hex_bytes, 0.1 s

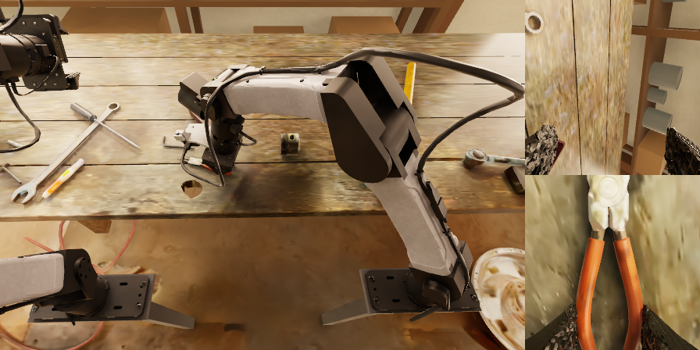R -94 547 371, -17 99 4, 24 0 97, 40. L -365 311 462, -8 54 84, -3 -84 54, 69. Camera 561, 1 85 53, 100 -1 0

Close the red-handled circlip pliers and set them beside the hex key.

80080080080080080057C800800800800800800417
